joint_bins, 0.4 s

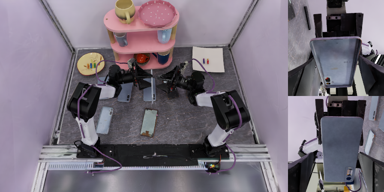R joints 16 97 37 60 -50 89, 322 -48 207, 39 92 1, 1 1 -100, 85. L joints -21 111 53 56 60 -89, 339 2 196, 17 -99 -1, 2 0 100, 80. Camera -166 -2 989, 46 4 -89, 0 -100 -4

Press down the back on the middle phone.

128 128 128 128 128 128 254 128 128 128 127 128 128 203
